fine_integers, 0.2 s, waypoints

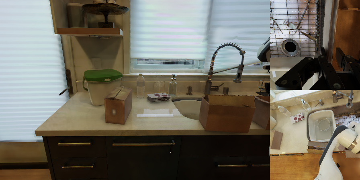R 266 -624 126, 4 -2 -100, -84 54 -4, 27. Camera 53 462 434, 79 -53 -30, -55 -83 0
26617,-62356,12583,-14935,27354,-586,2661

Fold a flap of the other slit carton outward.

26684,-62415,15237,-14930,27376,-561,2644
